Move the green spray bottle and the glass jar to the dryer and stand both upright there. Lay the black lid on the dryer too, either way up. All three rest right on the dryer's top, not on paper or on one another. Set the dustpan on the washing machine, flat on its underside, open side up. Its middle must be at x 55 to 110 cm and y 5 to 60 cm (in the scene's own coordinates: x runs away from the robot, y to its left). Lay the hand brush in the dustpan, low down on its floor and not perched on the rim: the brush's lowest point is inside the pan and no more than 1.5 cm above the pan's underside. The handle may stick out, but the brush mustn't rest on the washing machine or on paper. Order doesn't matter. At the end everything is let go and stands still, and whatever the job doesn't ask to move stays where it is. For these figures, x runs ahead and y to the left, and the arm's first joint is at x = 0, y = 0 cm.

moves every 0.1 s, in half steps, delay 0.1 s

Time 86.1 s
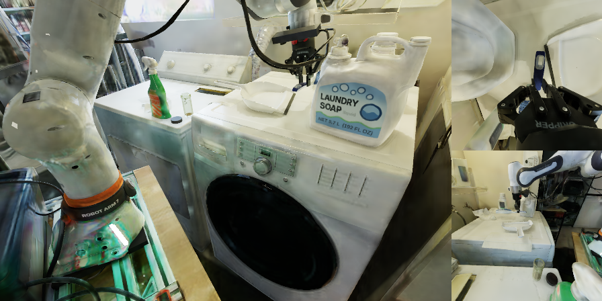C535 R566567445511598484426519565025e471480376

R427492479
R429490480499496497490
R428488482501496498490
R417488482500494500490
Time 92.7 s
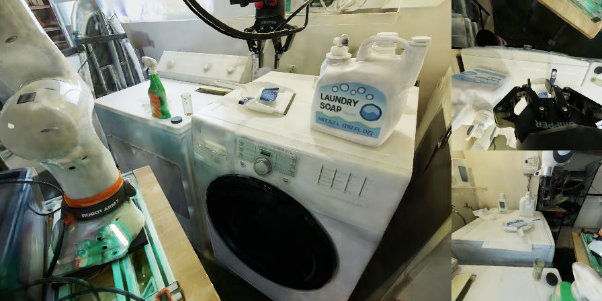C535 R529540409501600497415502553044e426454350

R488500493506496500500
R488500493506496500500
R488500493506496500500
R488500493506498500500
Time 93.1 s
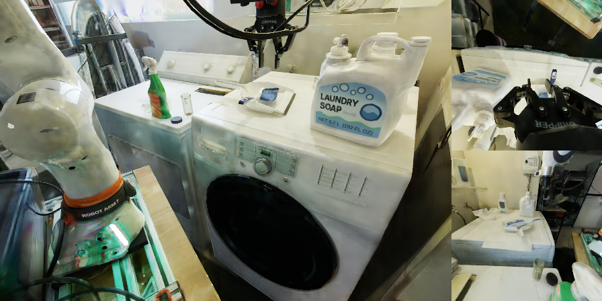C535 R528540409500600498415501553044e426454350

R489500494
R495500496
hold
R503502503
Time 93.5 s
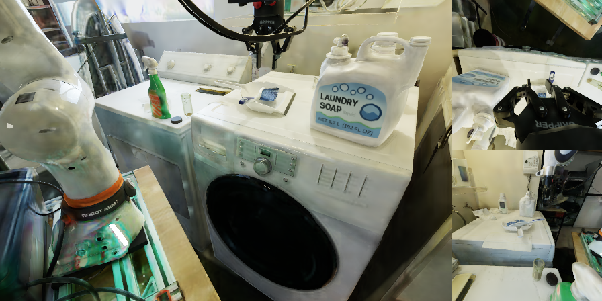C535 R527540407499600500415499552044e424454349

R504502506
R506502507
R505502504
R504500501
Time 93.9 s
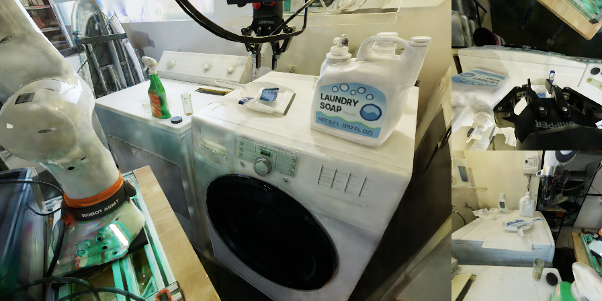C535 R527540408500600500414500552044e423454349

hold
hold
hold
hold
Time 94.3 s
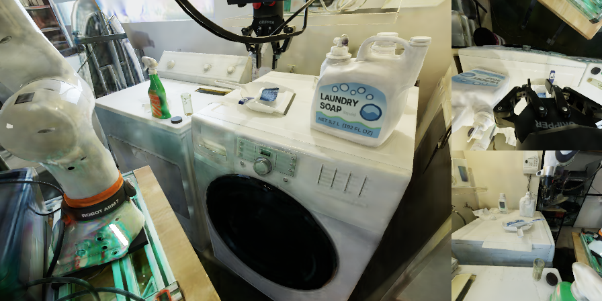C535 R527540408500600500414500552044e423454349

hold
hold
hold
hold
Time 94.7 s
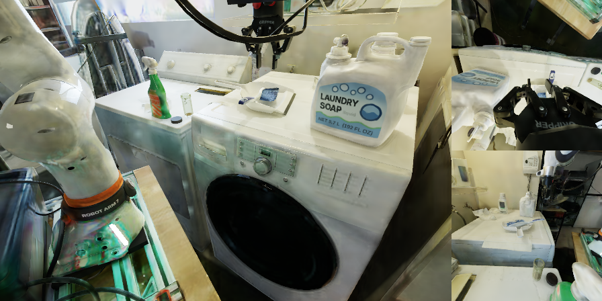C535 R527540408500600500414500552044e423454349

hold
hold
hold
hold
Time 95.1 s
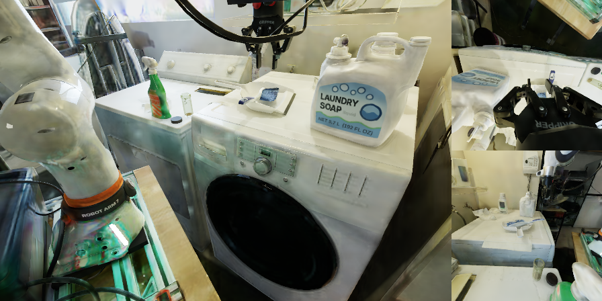C535 R527540408500600500414500552044e423454349

done
